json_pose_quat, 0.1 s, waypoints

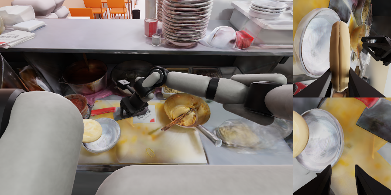R 435 149 151, 3 53 -85, 69 -63 -36, 34. L 339 323 158, 53 -72 -46, 27 -37 89, 20. Base. Camera 62 61 633, 70 0 -72, 0 -100 0
{"right": {"position": [0.435, 0.149, 0.151], "rotation": [0.250, -0.894, -0.353, -0.117], "gripper": 0.034}, "left": {"position": [0.339, 0.323, 0.158], "rotation": [0.496, 0.811, 0.265, 0.162], "gripper": 0.020}, "base": [0.000, 0.000, 0.000]}

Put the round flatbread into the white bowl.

{"right": {"rotation": [0.253, -0.892, -0.357, -0.117], "gripper": 0.035}, "left": {"position": [0.348, 0.296, 0.156], "rotation": [0.495, 0.810, 0.268, 0.164], "gripper": 0.014}, "base": [0.000, 0.000, 0.001]}
